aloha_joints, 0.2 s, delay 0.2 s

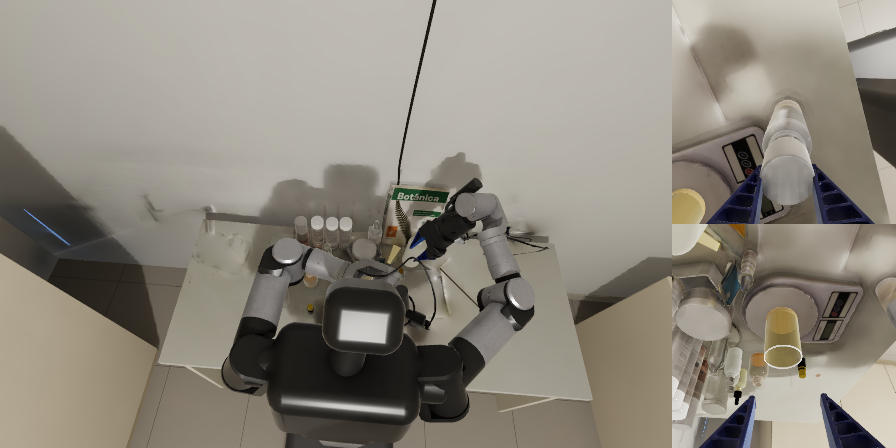R joints -72 -62 38 -68 -106 99 12, 420 -210 293, -10 41 -91, -97 -24 0, 46. L joints -95 17 -69 -106 82 81 85, 193 -142 214, -7 -25 -97, -96 27 0, 34. Camera -161 16 1408, 52 3 -86, 8 -100 1
[-1.656, 0.299, -1.203, -1.855, 1.438, 1.407, 1.481, 0.33, -1.257, -1.078, 0.665, -1.194, -1.846, 1.734, 0.211, 0.44]

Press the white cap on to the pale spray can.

[-1.658, 0.297, -1.263, -1.850, 1.428, 1.346, 1.479, 0.00, -1.257, -1.078, 0.665, -1.194, -1.846, 1.734, 0.211, 0.43]
